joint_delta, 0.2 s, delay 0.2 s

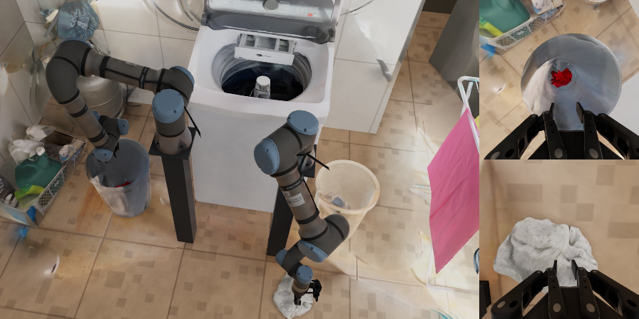R joints -218 -229 -58 17 90 -40, -269 -379 57, 0 0 -100, -100 -4 0, 35. L joints -1 -169 -116 12 89 38, 142 649 452, 2 -6 -100, 77 -63 5, 50. Camera -1080 -152 2264, 59 7 -80, 15 -99 3

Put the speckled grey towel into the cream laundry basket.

R503502503495500572500 L500500500500500500499
